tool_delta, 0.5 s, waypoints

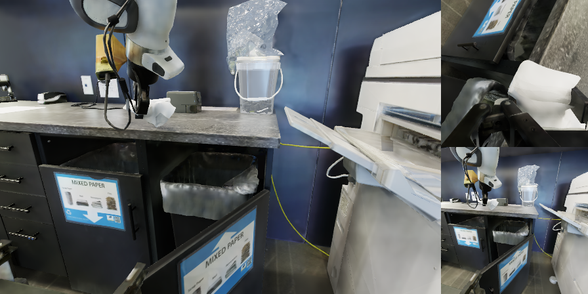R -239 85 634, -38 77 51, -27 -62 74, 60. Camera 161, 0 30 95, 100 0 0

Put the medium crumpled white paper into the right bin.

R524395554459508539460
